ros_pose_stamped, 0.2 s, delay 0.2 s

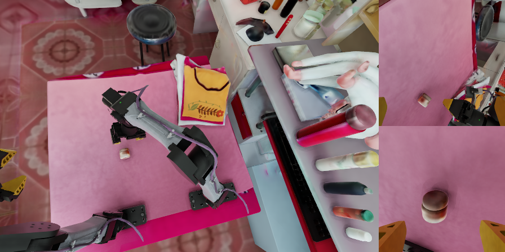R 291 110 84, -18 30 -94, 9 -94 -32, 63. L 235 408 204, 66 -37 -65, 61 -25 75, 93. Camera 87 -19 776, 29 -17 -94, -22 -97 11
right_pose: {position: {x: 0.2912, y: 0.1096, z: 0.0841}, orientation: {x: -0.982, y: -0.060, z: 0.081, w: 0.159}}
right_gripper: {position: 0.0632}
left_pose: {position: {x: 0.2348, y: 0.4084, z: 0.2040}, orientation: {x: 0.766, y: 0.490, z: 0.194, w: 0.369}}
left_gripper: {position: 0.0930}

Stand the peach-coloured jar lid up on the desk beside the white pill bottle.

right_pose: {position: {x: 0.2827, y: 0.1207, z: 0.0827}, orientation: {x: -0.976, y: -0.042, z: 0.167, w: 0.130}}
right_gripper: {position: 0.0634}
left_pose: {position: {x: 0.2349, y: 0.4082, z: 0.2040}, orientation: {x: 0.766, y: 0.490, z: 0.194, w: 0.369}}
